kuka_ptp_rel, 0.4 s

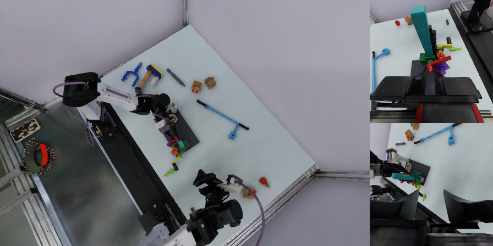R joints -11 65 52 -37 -42 -4, 279 -241 192, 58 57 -58, 35 -82 -45, 71. L joints -31 101 44 24 58 35, 269 -10 98, -5 -96 -28, -99 8 -12, 17. Camera 217 -169 955, 15 21 -97, 81 -59 0

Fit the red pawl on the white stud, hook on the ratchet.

R: GRIP(71.0)
L: PTP_REL {A1 -0.30, A2 0.50, A3 1.28, A4 -1.77, A5 -0.48, A6 -0.31}
L: GRIP(1.3)
